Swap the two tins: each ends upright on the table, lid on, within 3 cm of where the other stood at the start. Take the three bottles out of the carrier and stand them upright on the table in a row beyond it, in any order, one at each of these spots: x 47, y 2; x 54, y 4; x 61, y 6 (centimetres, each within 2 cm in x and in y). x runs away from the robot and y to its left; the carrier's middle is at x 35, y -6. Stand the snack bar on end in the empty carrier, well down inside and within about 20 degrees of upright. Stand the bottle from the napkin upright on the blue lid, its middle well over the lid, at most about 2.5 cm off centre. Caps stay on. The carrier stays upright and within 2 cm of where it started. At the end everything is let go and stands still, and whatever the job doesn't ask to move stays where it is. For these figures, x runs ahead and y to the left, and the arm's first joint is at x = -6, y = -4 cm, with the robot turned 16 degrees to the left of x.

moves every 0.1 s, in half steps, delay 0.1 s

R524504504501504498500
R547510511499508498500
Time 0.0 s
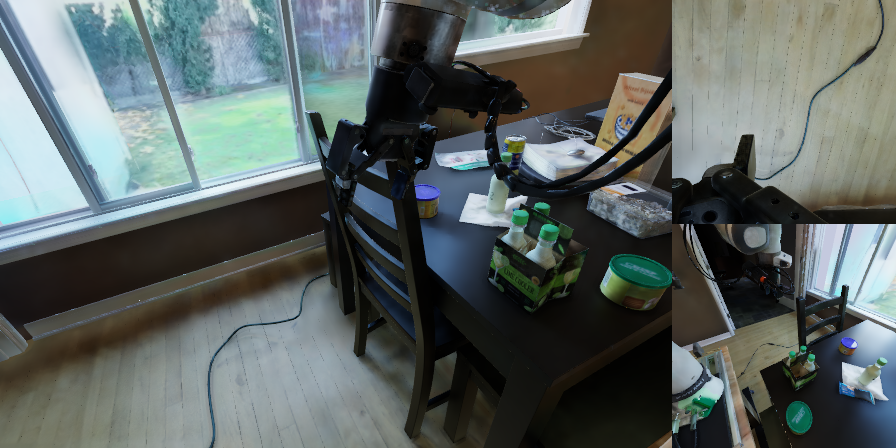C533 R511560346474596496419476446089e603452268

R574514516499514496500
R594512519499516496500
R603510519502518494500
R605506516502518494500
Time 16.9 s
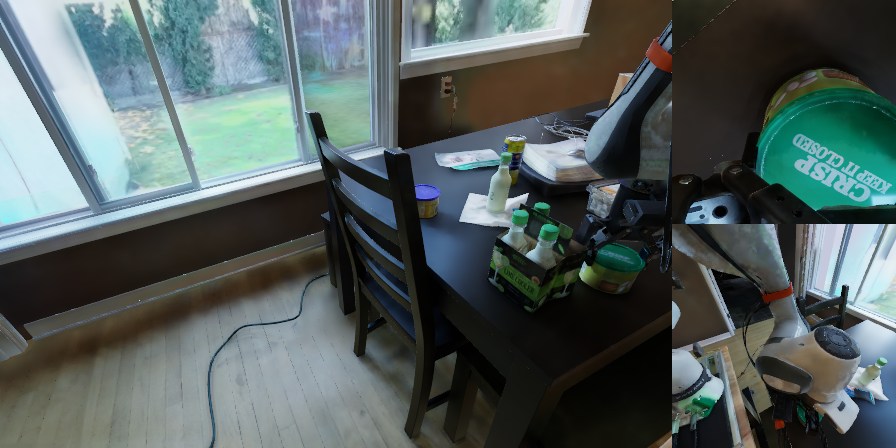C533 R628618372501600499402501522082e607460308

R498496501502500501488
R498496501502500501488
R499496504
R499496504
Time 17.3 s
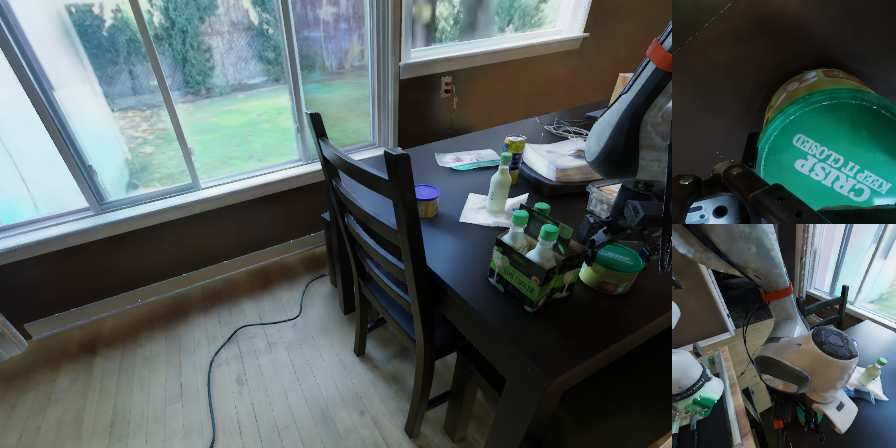C533 R628617372500600500402500522082e607460308

R501498502
hold
R502484501
R502468501
R502454499
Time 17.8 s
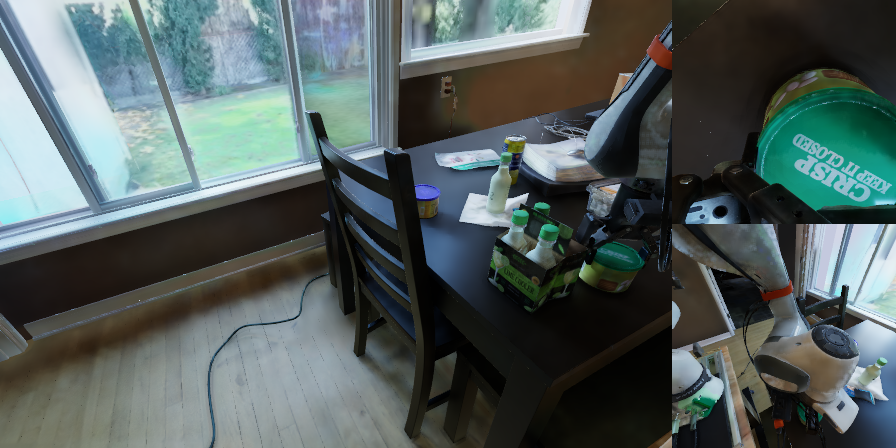C533 R628616373500600501402500522082e607459306

R502444494
R498456491
R494472490
R493488488494504498490
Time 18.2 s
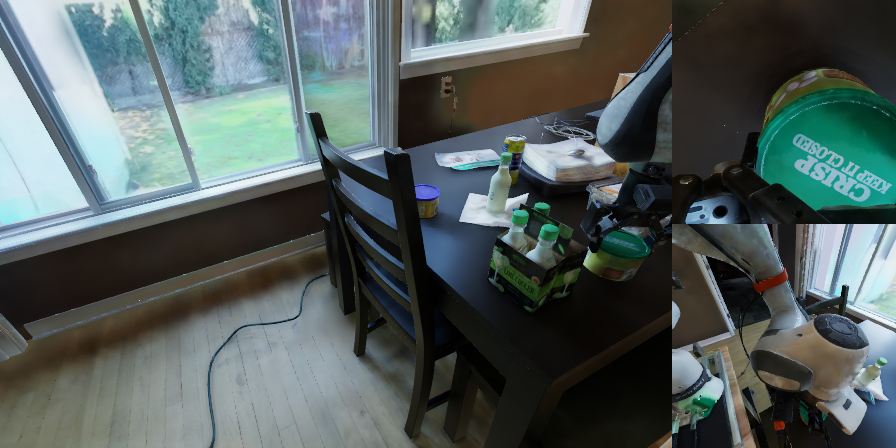C533 R629609374500600503402499521082e608457301

R493498488494504498490
R496502491494504498490
R498500493494502498490
R499500496
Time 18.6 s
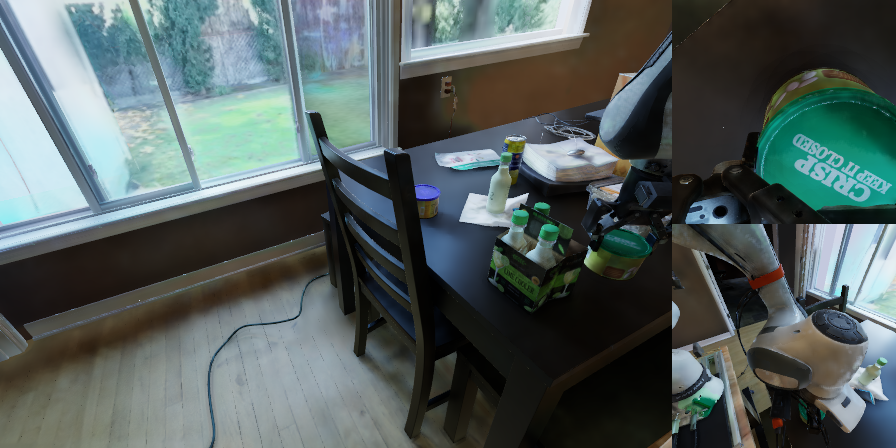C533 R628609373500600502402499521082e608457299

hold
hold
R501498504
R501498504
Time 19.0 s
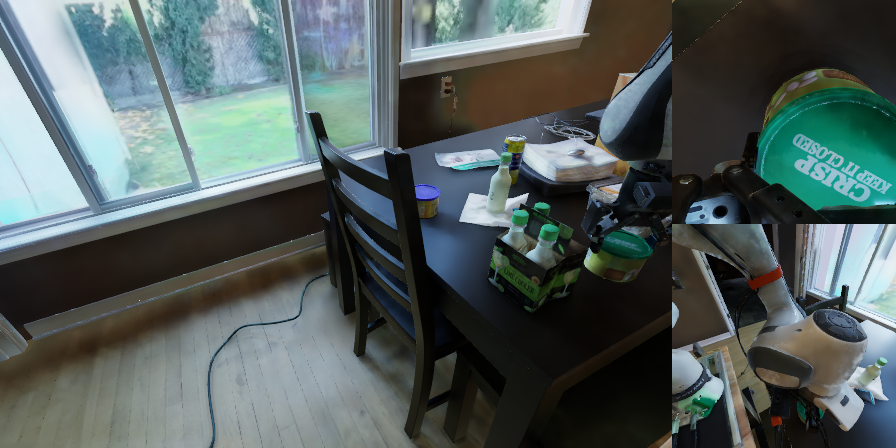C533 R628609372500600501402500522082e607457299

R501498504
hold
hold
hold
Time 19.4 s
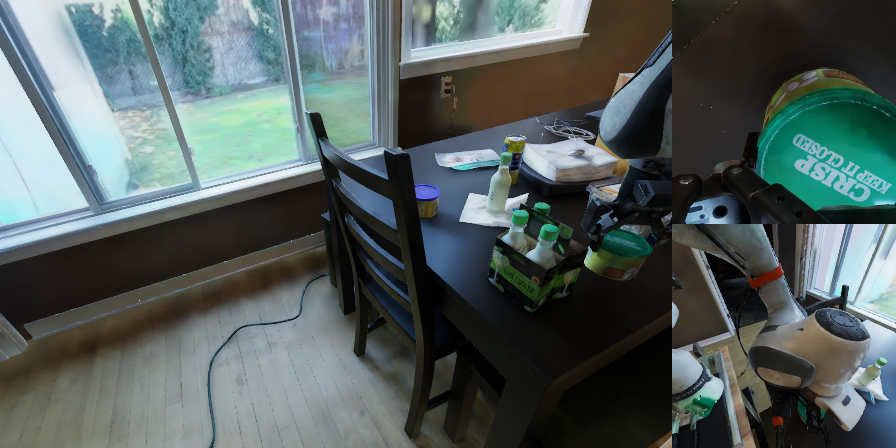C533 R628609373500600501402500522082e607457299

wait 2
R494500523
R486500546500496500490
R479504571500494500490
R473512584498492499490
R478518567498494499490
R479532561
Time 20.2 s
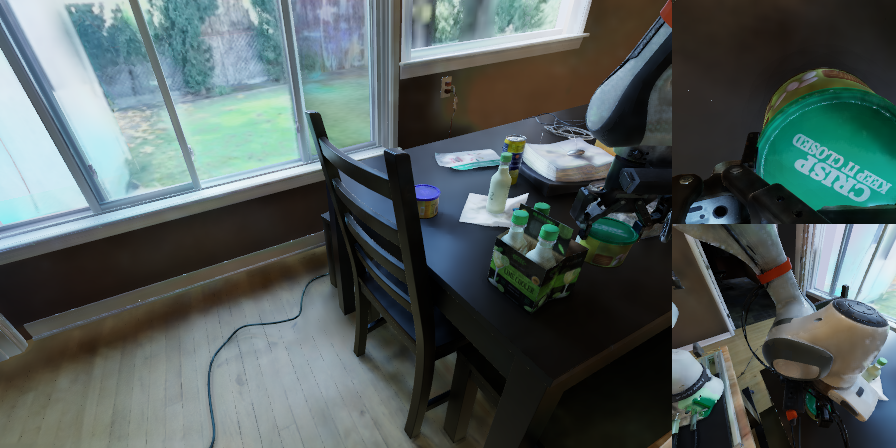C533 R625607382501600501402501518082e606458303

R482540553498496501490
R483542549
R487538542
R490540530
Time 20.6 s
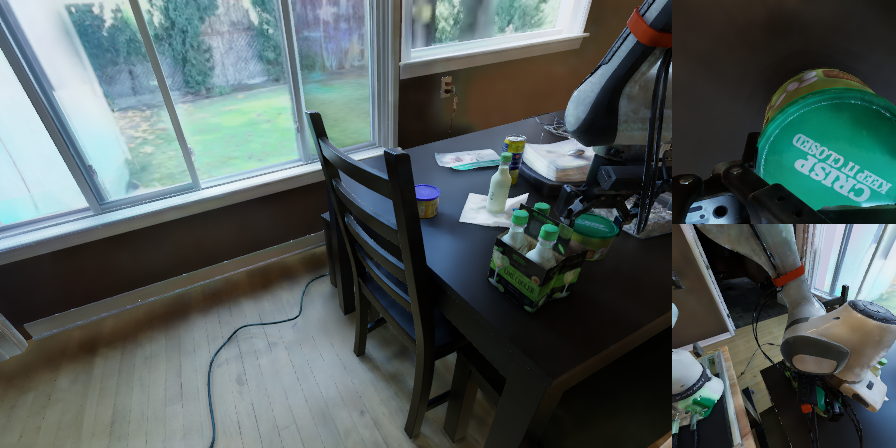C533 R623610389501600501401501517082e604461309

R492540521497496503490
R494540515
R495540511
R497538512
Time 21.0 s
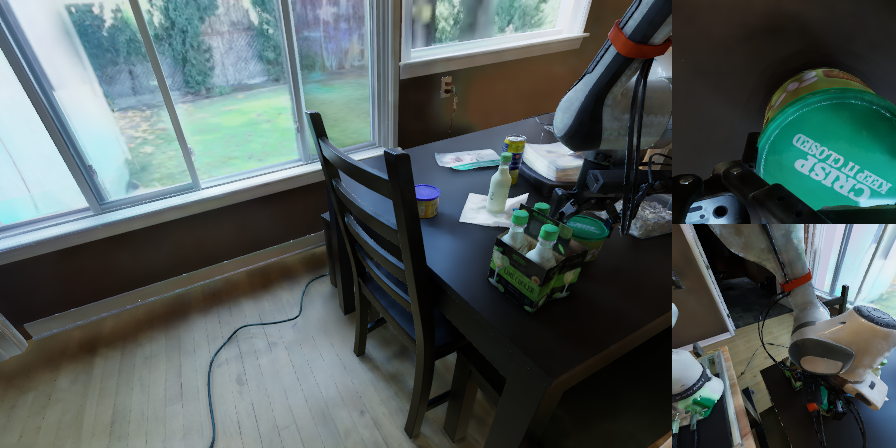C533 R622613390501600499401501517082e603463313

R499538510
R499538510
R499532510
R501526511
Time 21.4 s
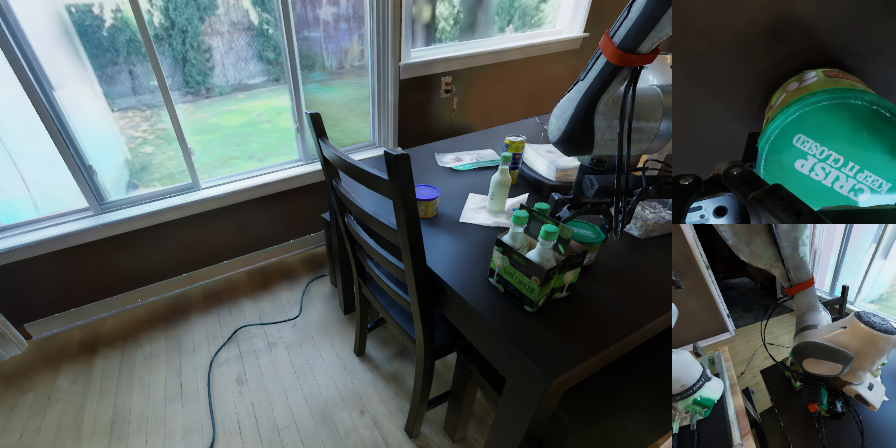C533 R622615391501600498401501516082e603464315

R501522511503496503490
R503518511503496503490
R502518509503496503490
R504516507
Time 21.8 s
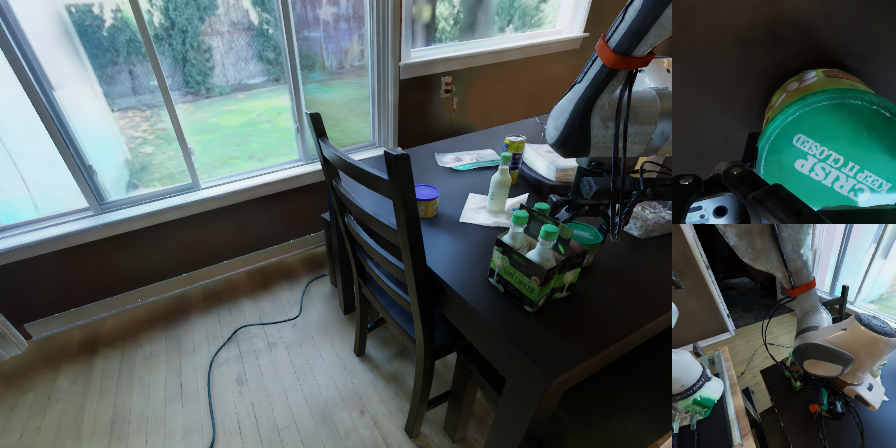C533 R622617391500600498401501515082e603465316

R503512505
R501508502
R499506502
R500506500
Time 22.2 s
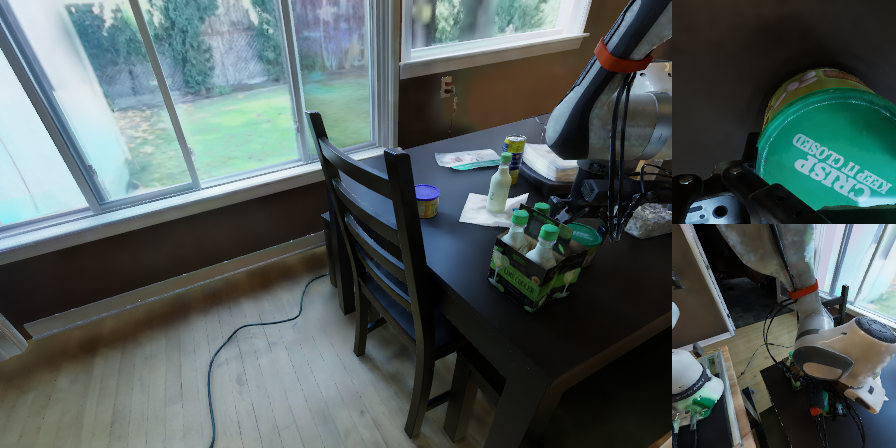C533 R622618392500600499401500515082e604466317

R500506500
R500506500
R500506500
R500506500
R500506500
R500506500
R500506500
R500506500
R500506500501500498514
R500506500500500500507
R501506498500500500507
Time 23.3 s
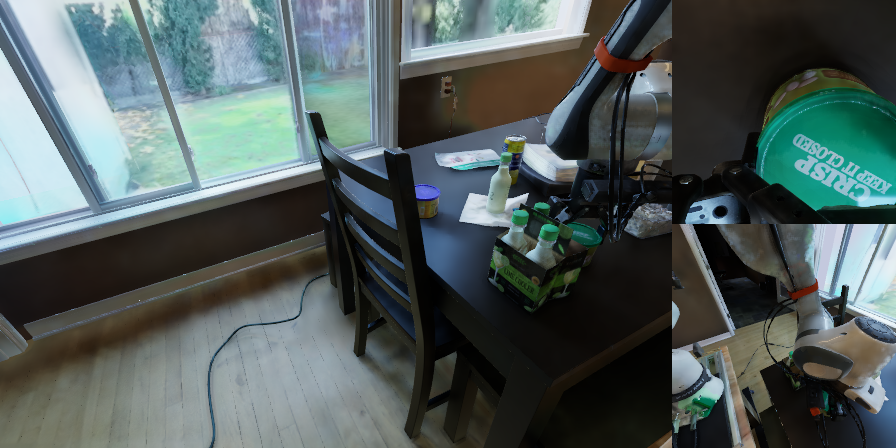C533 R622618392500600500401500514088e604466318

R499502496
R501496498
R500490500
R500488500
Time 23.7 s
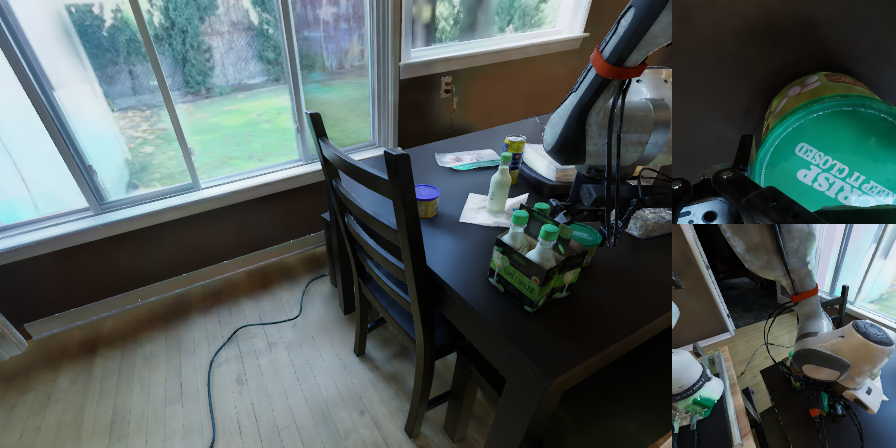C533 R622620392500600500401500514089e603467319

R499490498
R497492495
R498492493
R498464493
R498438493
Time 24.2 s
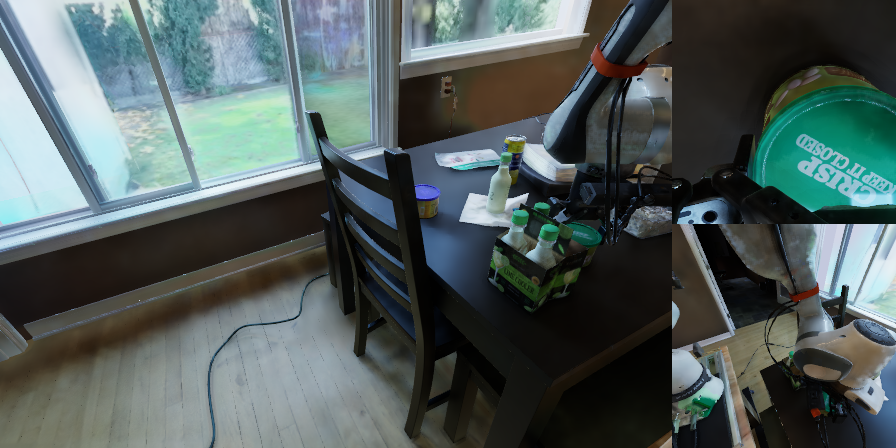C533 R622619393500600500401500514089e604466317

R487418503498498499500
R476406512499494498500
R458422526499492498500
R443444541499492498500
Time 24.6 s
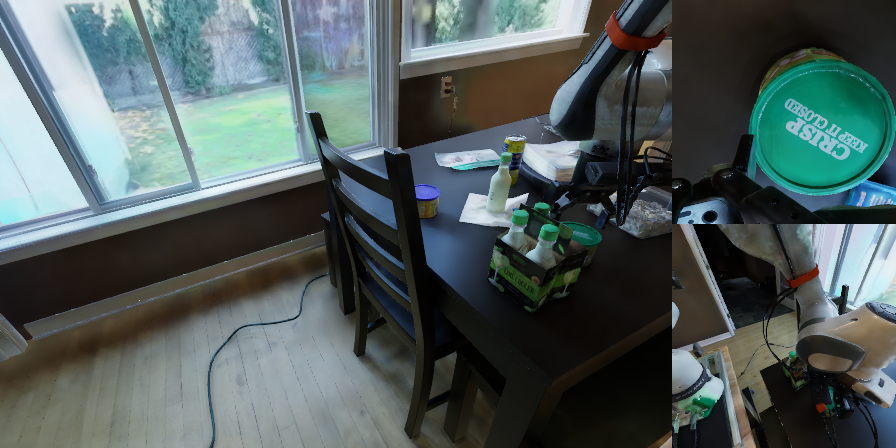C533 R620607396498600501401498511089e604463312

R439468550497492495500
R437486556495492495500
R436498561495492495500
R439506566496492493500
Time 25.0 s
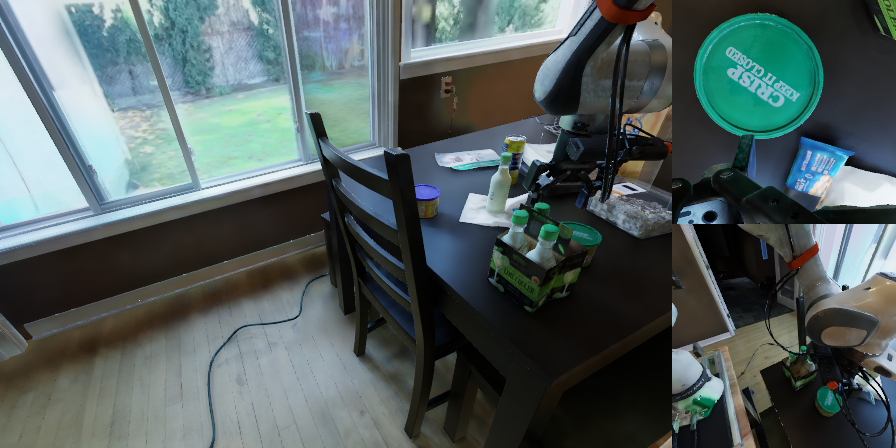C533 R611601402497600502400497506089e602461310

R440512571496492493500
R439516573496494493500
R439516573496494493500
R438516575496494493500
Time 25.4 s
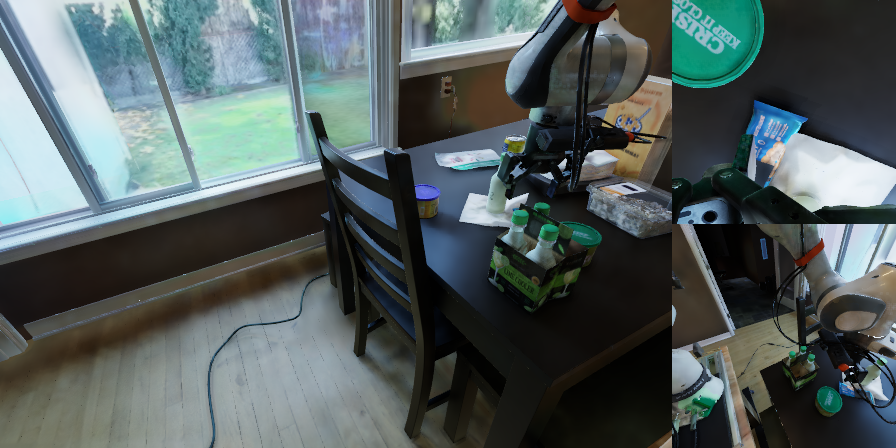C533 R601599411497600502400497500089e599464314

R438514575496492493500
R438514575496492493500
R438514575496492493500
R438516575496494491500
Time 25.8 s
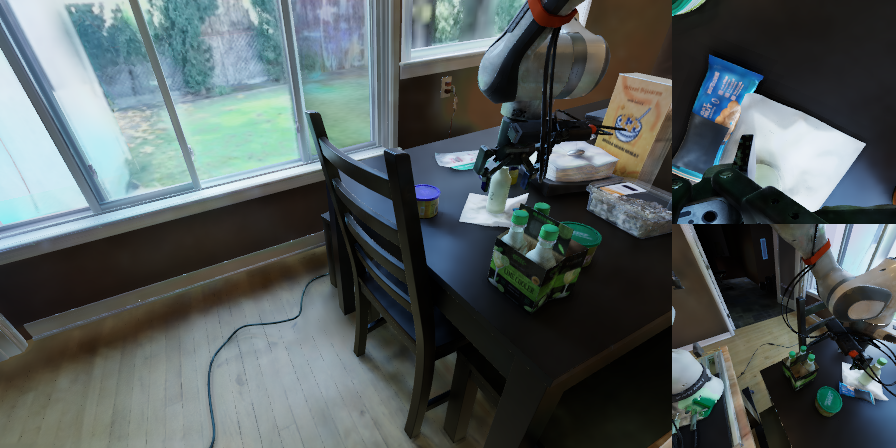C533 R590598422496600502400496494089e595469320

R438516576496494491500
R438516576496494491500
R438518576496492491500
R437518578496492491500
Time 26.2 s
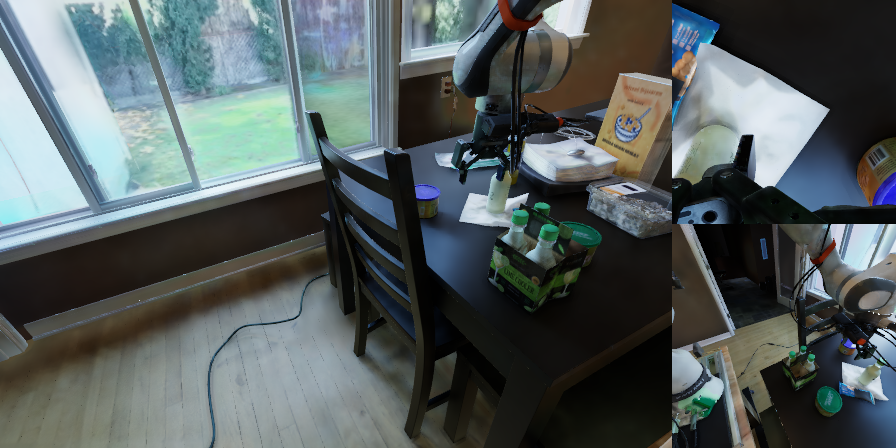C533 R580597431496600501401496488089e592474326

R437518578496494491500
R437520578496494491500
R437520580499494489500
R437520580499492489500
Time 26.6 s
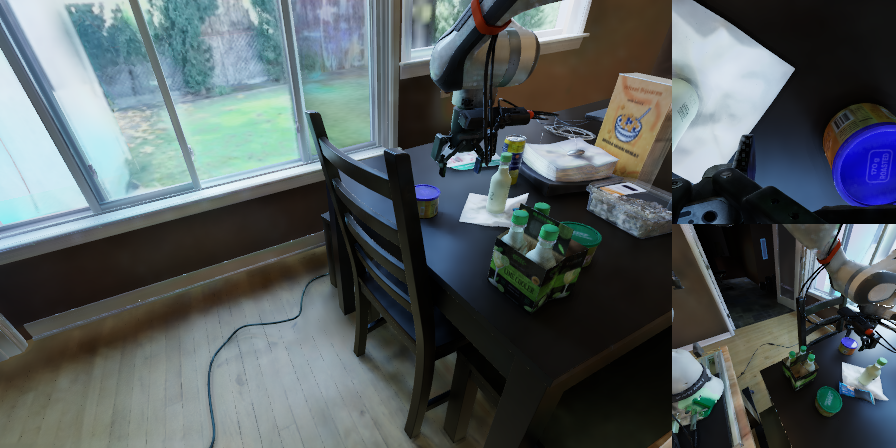C533 R572596440496600501401496484089e589480331

R435524580499492489500
R436526578499494489500
R454528562499496489500
R460534557499498489500
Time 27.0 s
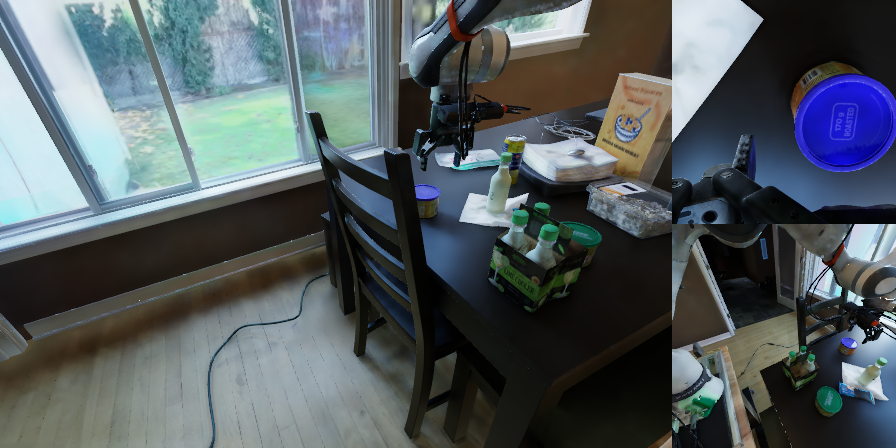C533 R561595450496600500403496478089e586490338

R466536551499498489500
R466536549499498489500
R470536542501500490500
R477540533501500490500
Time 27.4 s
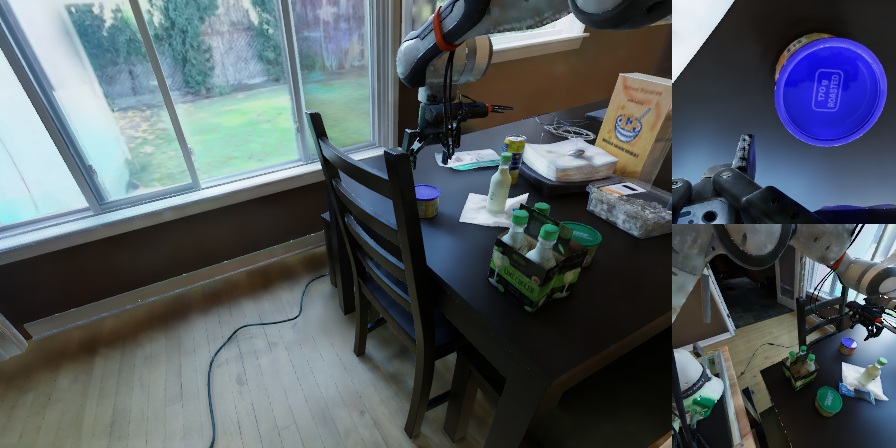C533 R556597456496600500403496475089e584499342

R483544526501500490500
R487544519501500490500
R487542517501500490500
R488540513499500489500
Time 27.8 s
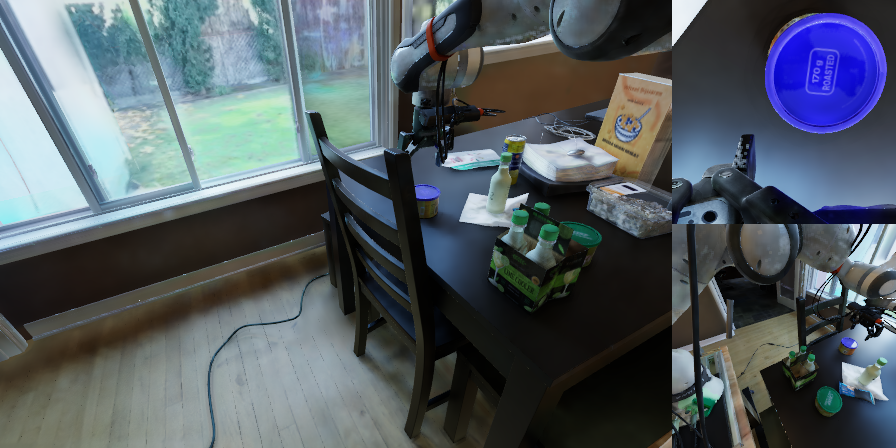C533 R554599458496600500404496474089e583504344

R488538513499500489500
R488538513500500492500
R491534510500500492500
R494530507500502492500
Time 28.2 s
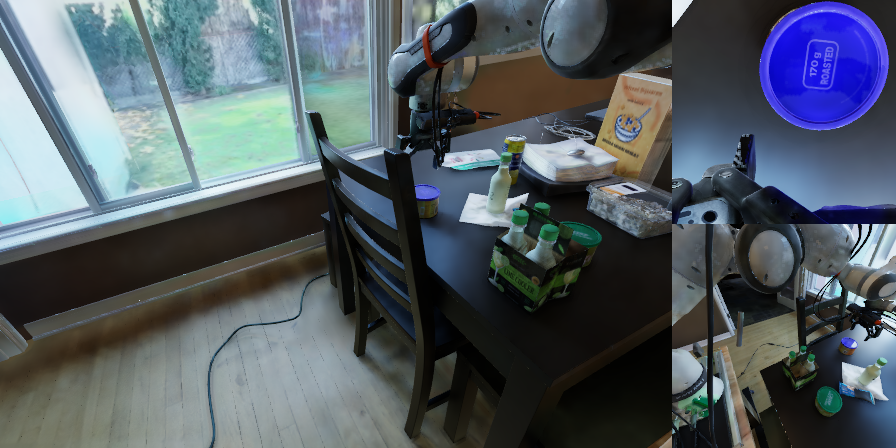C533 R553602460496600500404496473089e583508346

R497526503500502492500
R498524501500502492500
R498522501500502492500
R498522501500502492500
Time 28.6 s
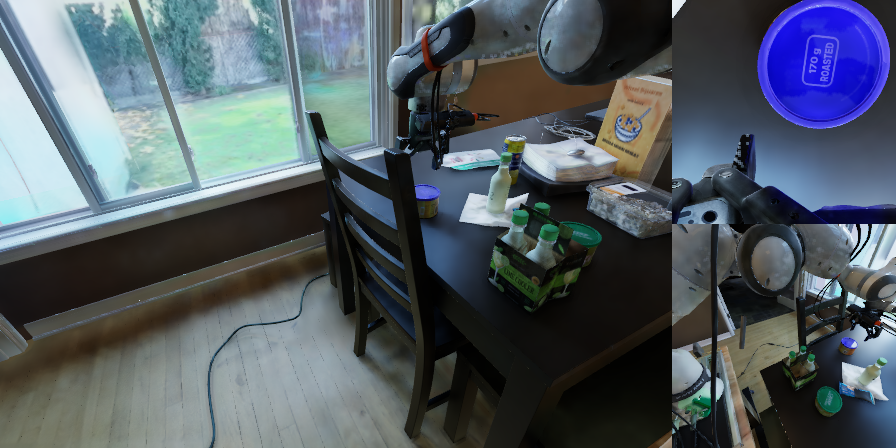C533 R553603460496600500404497473089e582510346

R498520501500502492500
R496516501500502494500
R498508501
hold
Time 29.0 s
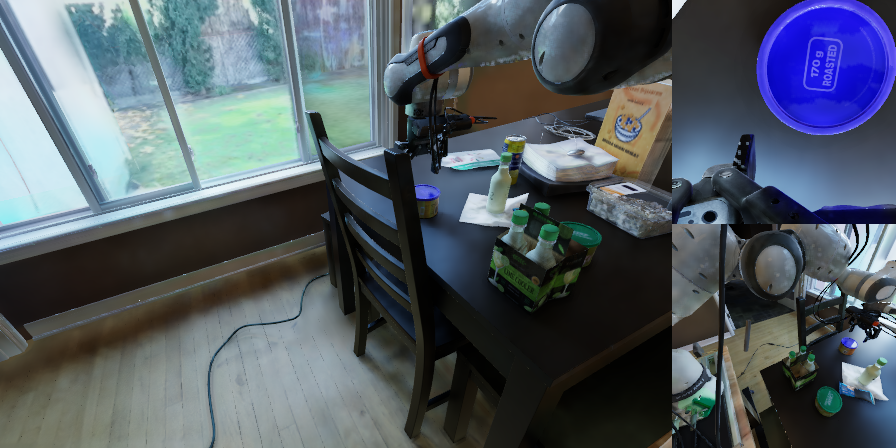C533 R552606460499600500404499473089e582512346

R504496501
R504496501
R504496499
R504498499
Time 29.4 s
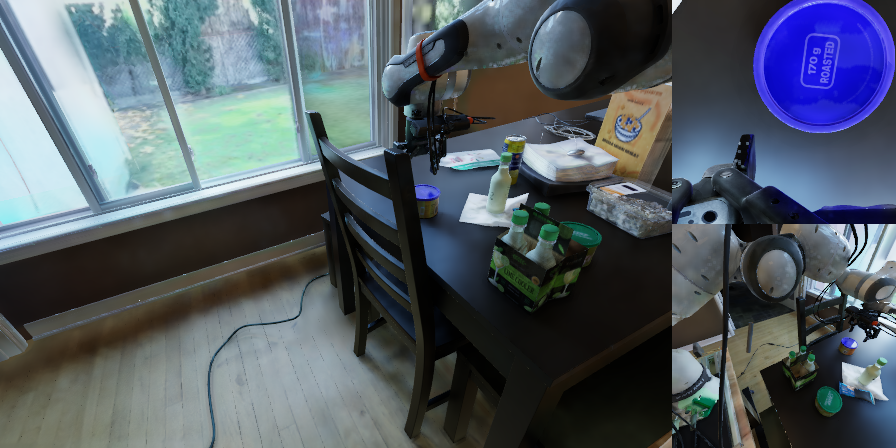C533 R552605460500600500404500474089e581513347

R503500497
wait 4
R499518496
R498538493
R498554491
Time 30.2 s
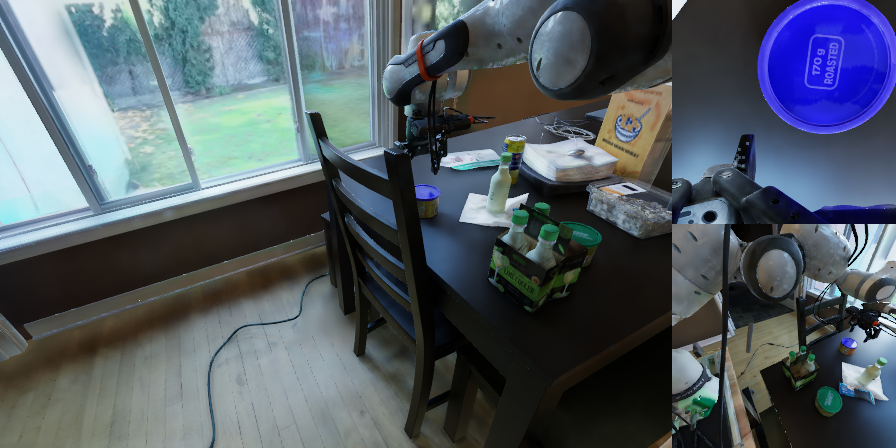C533 R553606460500600499404500474089e581513347

R498566493
R500558484
R504544470
R507526458
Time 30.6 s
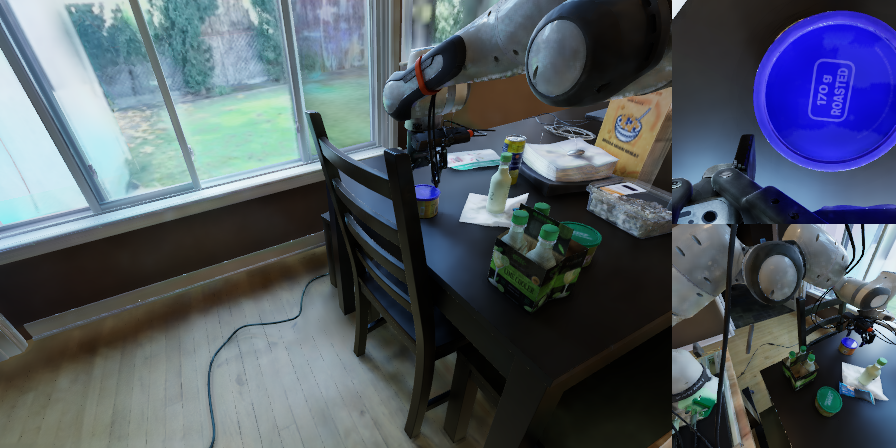C533 R553614458501600498404500474089e581514347

R510508449
R509494451
R508486455
R505486466
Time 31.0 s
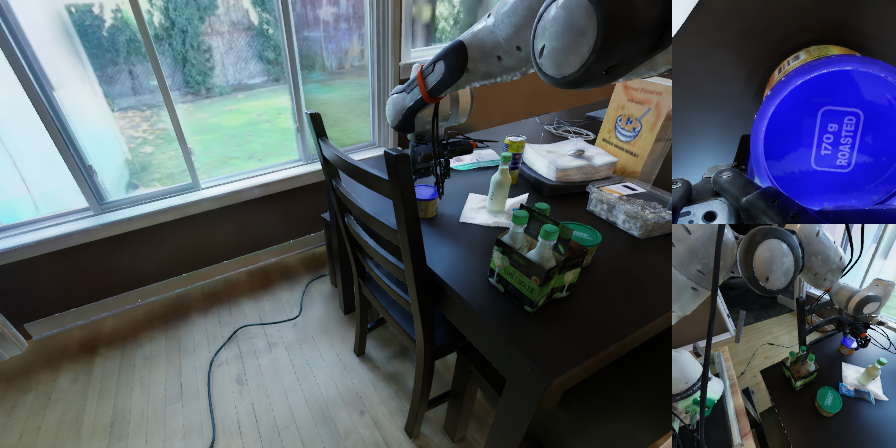C533 R555618453501600499403501474089e581509345

R502488476
R500490485503498503481
R498492491503498503481
R498494493503498503485
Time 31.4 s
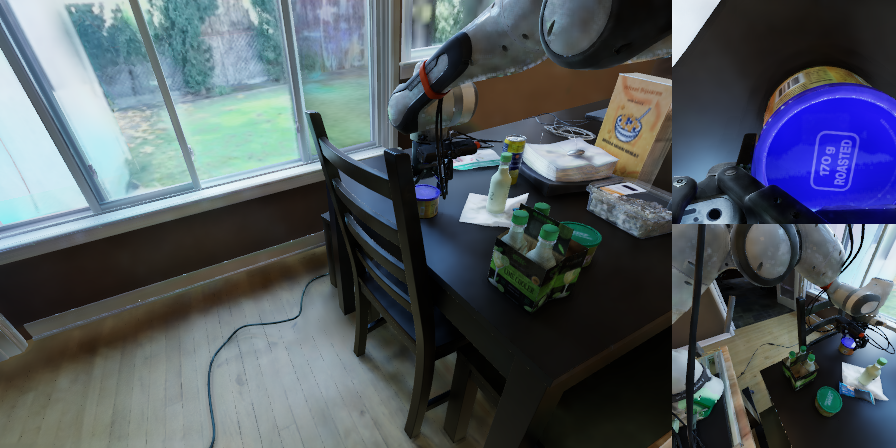C533 R555618450501600498403501474084e581505344

R497494495503498503488
R497494495501498502488
R497494495499498502488
R497494497
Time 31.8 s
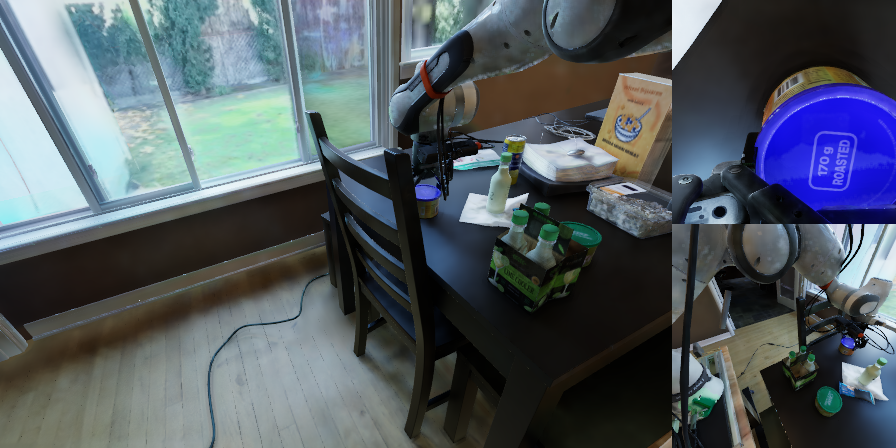C533 R555618450501600499403501474082e581504343

R498496501
R497496503
R499496504
R499480504
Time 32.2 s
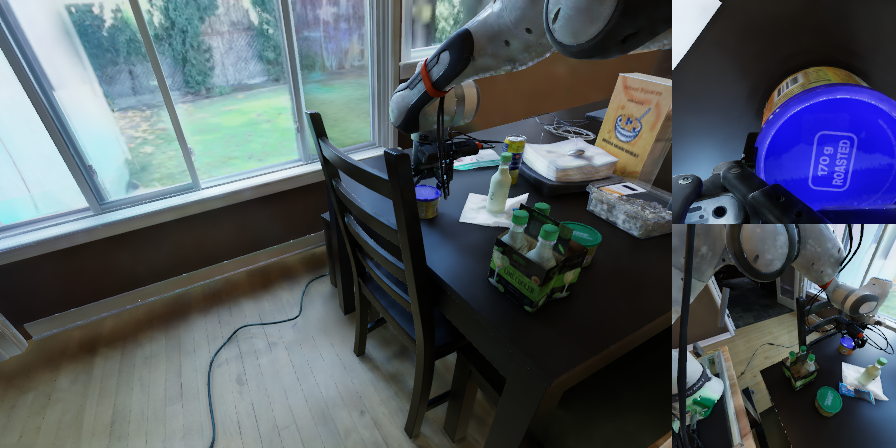C533 R555617449500600499404500474082e581503343

R499466504
R499452502
R501446498
R502460492
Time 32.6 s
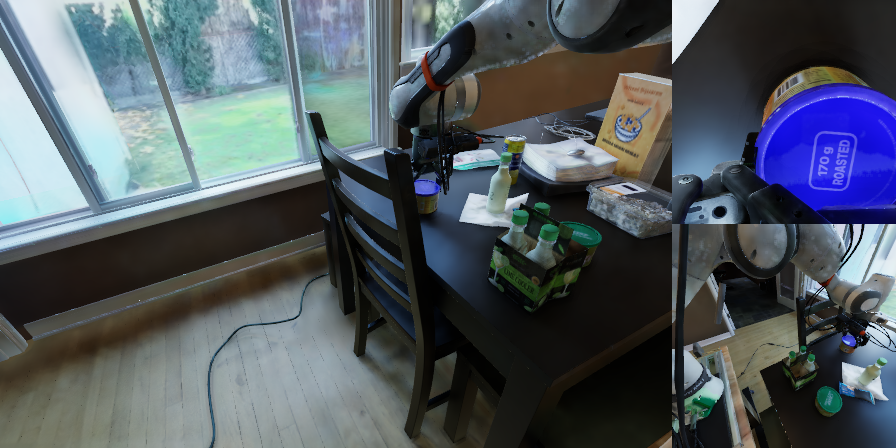C533 R555612451499600501404500474082e581501342

R503476490
R503492488
R503502488
R503504490
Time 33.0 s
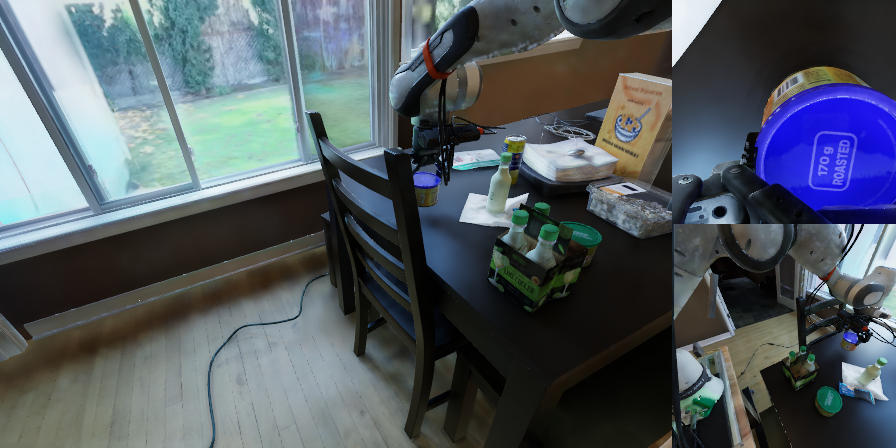C533 R555609451499600501404500474082e581499341

R502502492
R503500495
hold
hold
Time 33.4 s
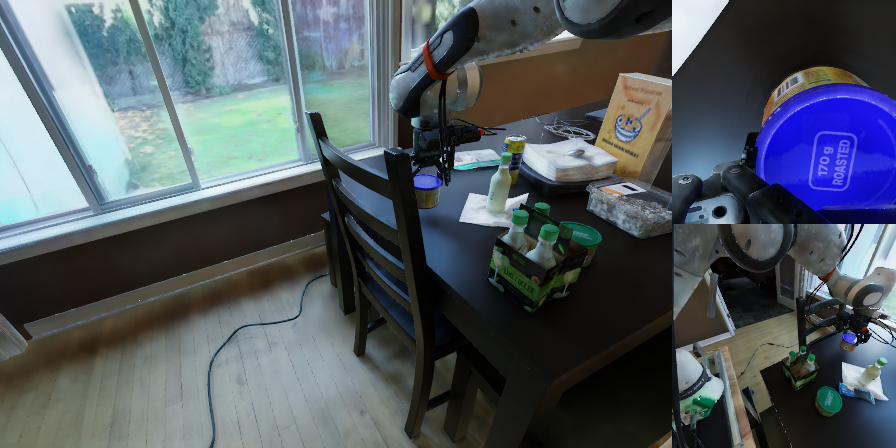C533 R555609449500600499404500474082e581499341

hold
R499498504
R499498504
R499498504
hold
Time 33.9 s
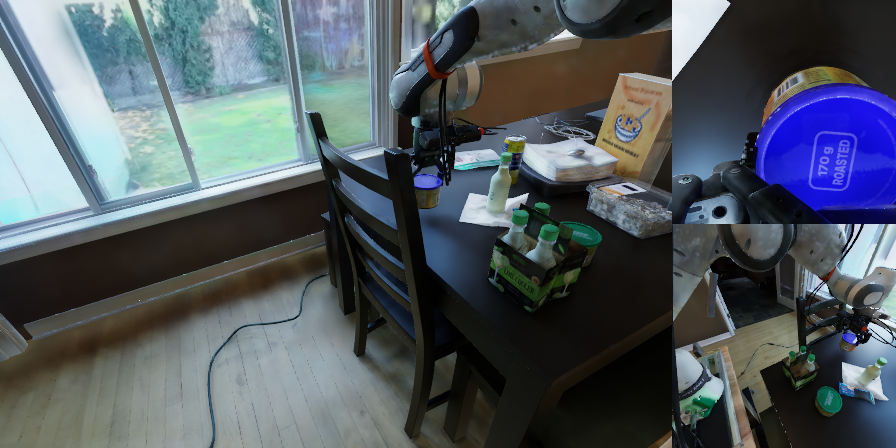C533 R555609449500600499404500474082e581499341

hold
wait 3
R507480496502504499490
R513454491502506499490
R530440475501510498490
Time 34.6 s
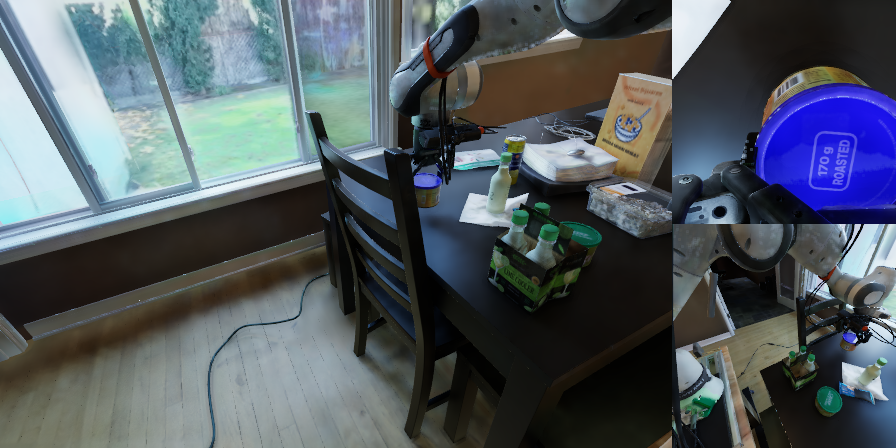C533 R555608450500600499404500474082e582498341

R545432456500512500490
R561442436498514499490
R568454423498516499490
R570468415499518502490
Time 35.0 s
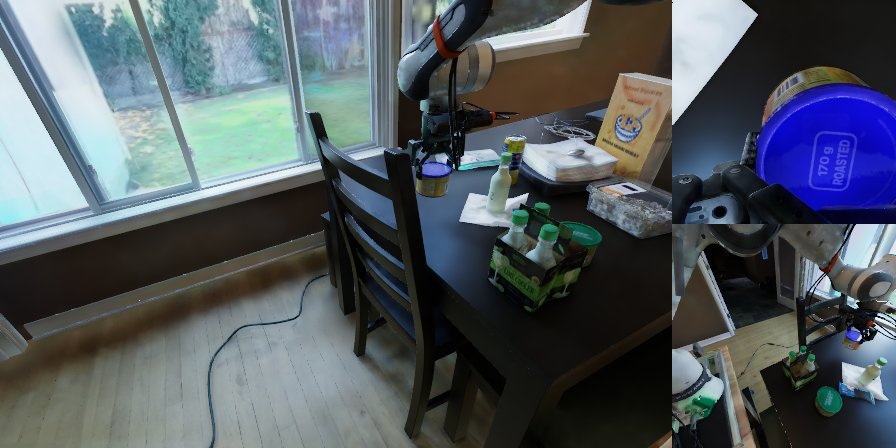C533 R563598446501600499403501477082e584489337

R571478413501518502490
R570486415503518503490
R570490415503516505490
R568492417503516505490
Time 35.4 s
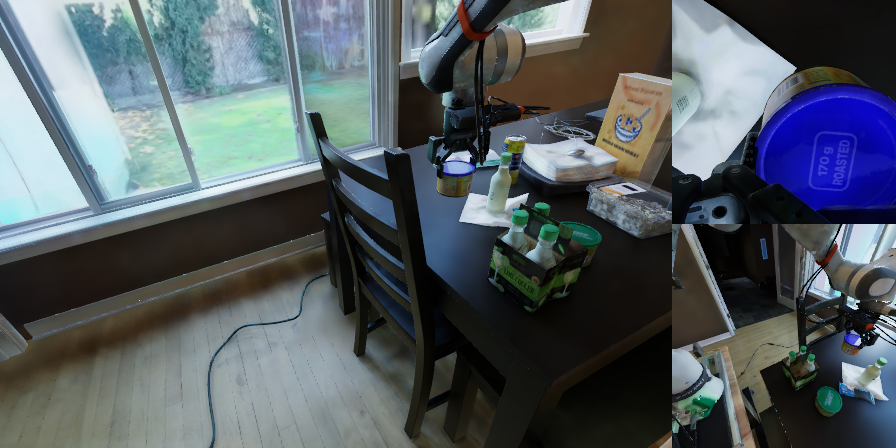C533 R572596438502600498402502483082e587481331

R567494419505516505490
R567494419505516505490
R565494420505516503490
R565494420505516503490
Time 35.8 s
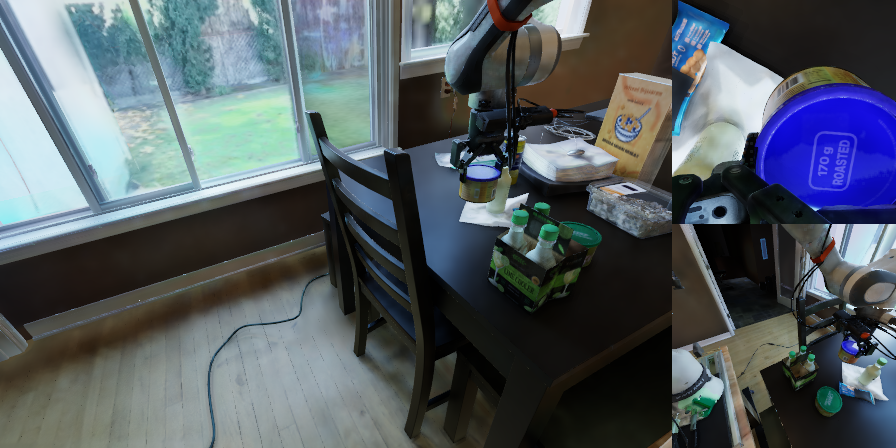C533 R584596428502600498401502489082e591473325

R564494422505514503490
R563494422505514503490
R564494422505514503490
R563492422507514504490
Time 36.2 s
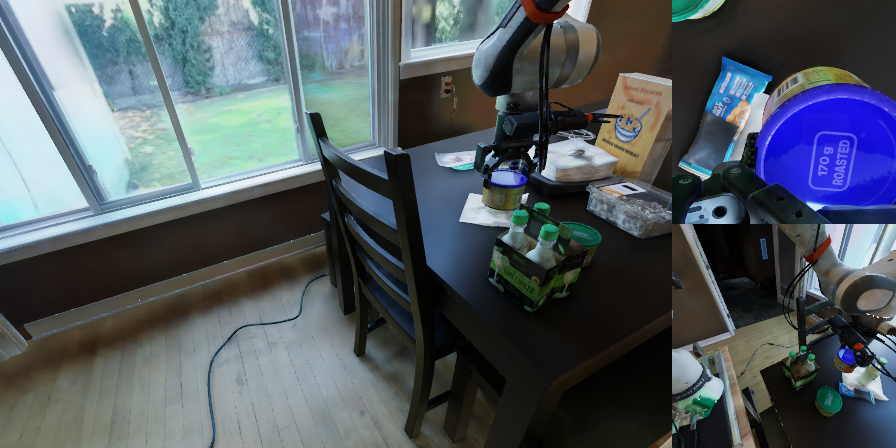C533 R595596417502600497400502496082e595467318

R563492422507512504490
R563492422507512504490
R561492421508510502490
R561492421508510502490
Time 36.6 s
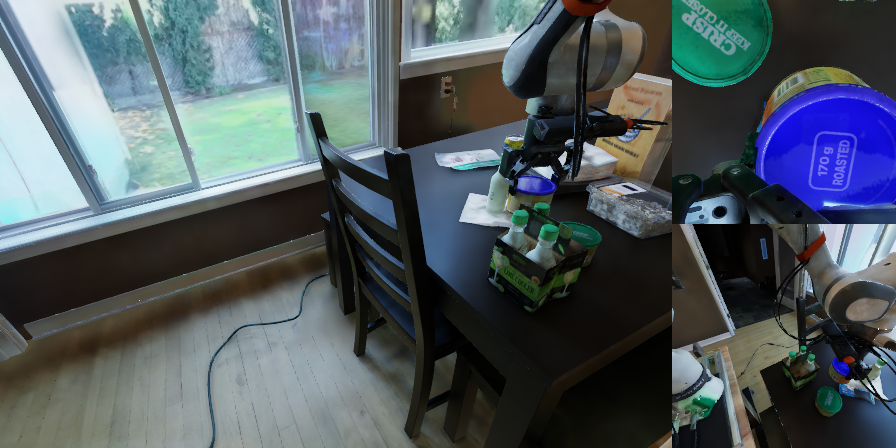C533 R604596408501600497400501503082e598463312

R559492419506510502490
R559490419506508500490
R559490419506508500490
R556490416508508500490
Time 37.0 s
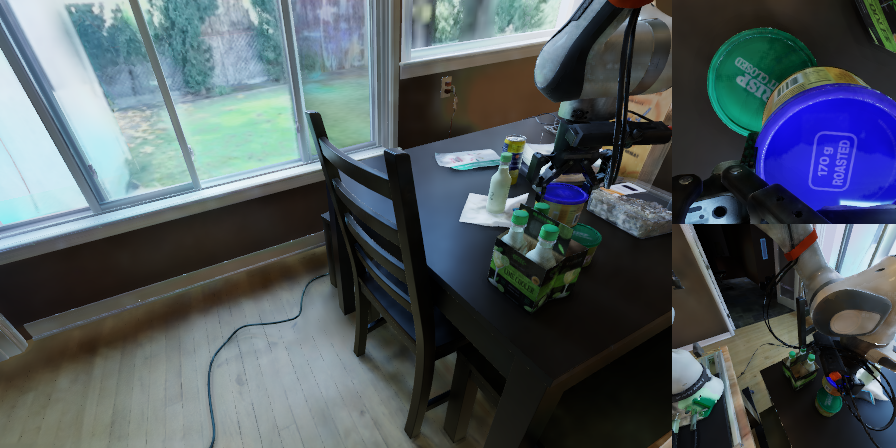C533 R614596398500600496400500509082e602459306

R554490415508508500490
R549490412508508500490
R545488411508508500490
R539492409508510500490
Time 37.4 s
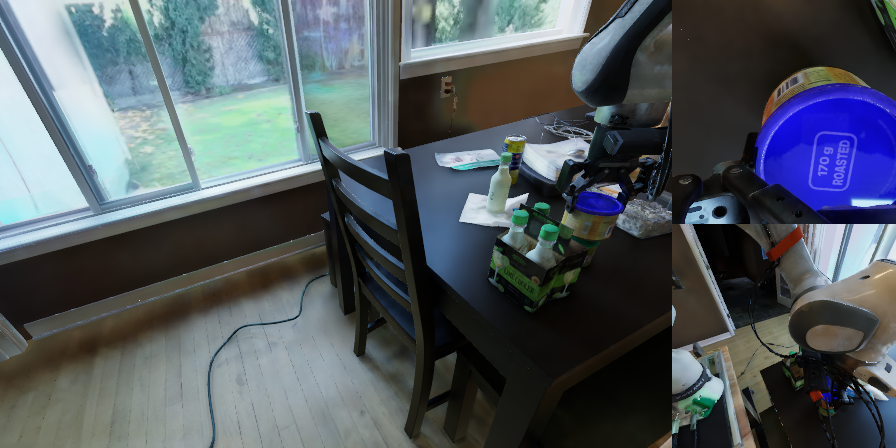C533 R623596385500600496401500515082e606456297

R535496408509510498490
R532510411509512498490
R529522417509512498490
R523542430509514498490
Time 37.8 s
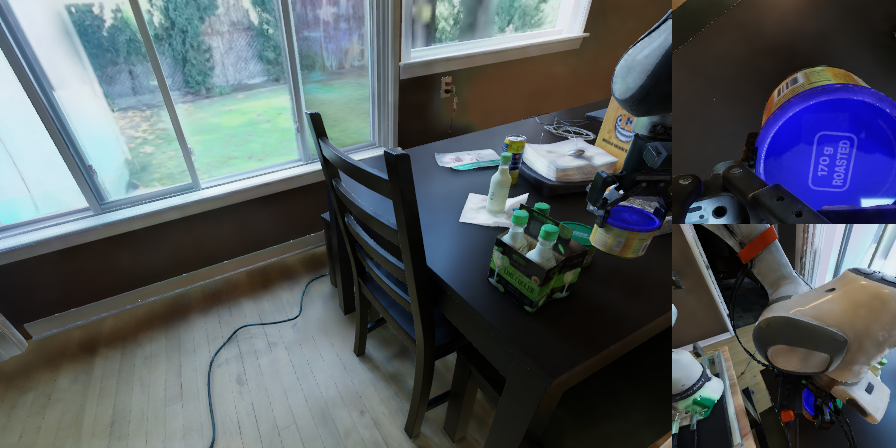C533 R629597373500600496402500518082e609454290

R518556441509514498490
R510544463507510498490
R508548477507510498490
R506550491506510500490
